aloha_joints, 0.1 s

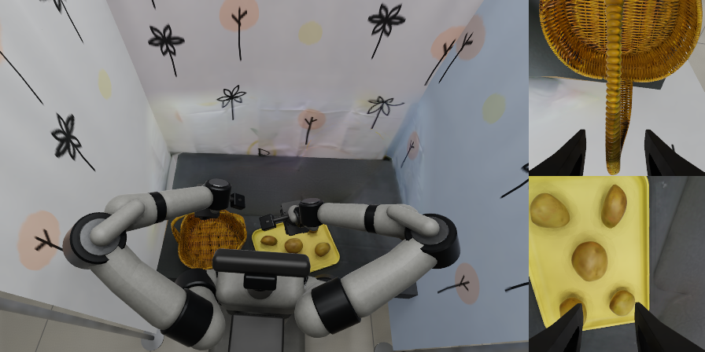R joints -114 55 -113 -138 35 37 -34, 236 -81 219, 8 10 -99, 95 30 11, 35. L joints -136 53 -116 -132 48 59 -51, 233 192 288, -2 27 -96, -99 -15 -3, 39. Camera -157 -1 1197, 51 1 -86, 7 -100 2
[-2.368, 0.925, -2.029, -2.306, 0.836, 1.026, -0.886, 0.43, -1.998, 0.966, -1.973, -2.415, 0.604, 0.647, -0.593, 0.39]

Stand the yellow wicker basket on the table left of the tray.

[-2.374, 0.926, -2.029, -2.308, 0.832, 1.023, -0.896, 0.44, -1.998, 0.966, -1.973, -2.415, 0.604, 0.647, -0.593, 0.40]
